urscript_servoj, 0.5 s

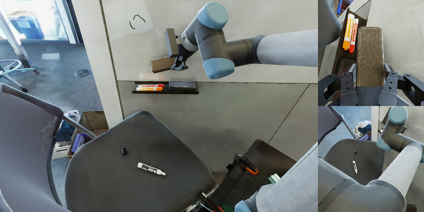R joints -202 -90 116 -155 -83 -86, 603 -68 271, 62 -12 -78, 70 -37 61, 47. Camera 129 414 648, 55 -48 -68, -65 -76 0
servoj([-3.5292, -1.5646, 2.0241, -2.7032, -1.4435, -1.4944])
rq_move(113)

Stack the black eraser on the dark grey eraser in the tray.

servoj([-3.8015, -1.5890, 2.1005, -2.3648, -1.1282, -1.0075])
rq_move(232)
